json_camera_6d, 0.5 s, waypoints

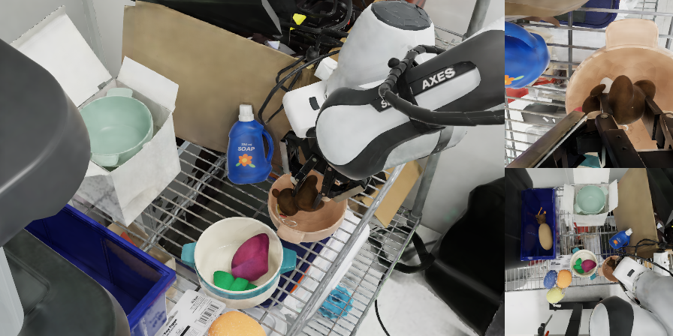R 83 39 1012, -24 61 75, 85 50 -14, 31. Camera 872, 0 -63 -78
{"arm": {"position": [0.083, 0.039, 1.012], "rotation": [0.465, -0.606, 0.645, 0.852, 0.505, -0.140], "gripper": 0.031}}

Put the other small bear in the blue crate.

{"arm": {"position": [0.010, 0.018, 0.876], "rotation": [0.597, -0.506, 0.623, 0.777, 0.557, -0.292], "gripper": 0.014}}
